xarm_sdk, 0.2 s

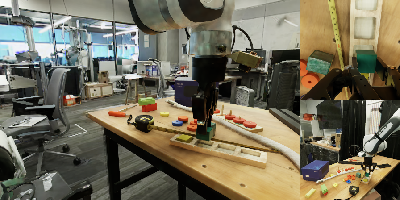R 443 -45 56, 0 0 -100, -96 -30 0, 31. Camera 58 -288 220, 64 74 -21, 75 -66 -1
arm.set_servo_cartesian([442.8, -45.0, 55.8, -179.7, 0.0, -72.8])
arm.set_gripper_position(319)

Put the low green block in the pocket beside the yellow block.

arm.set_servo_cartesian([442.4, -45.8, 52.7, -179.8, -0.1, -72.9])
arm.set_gripper_position(0)
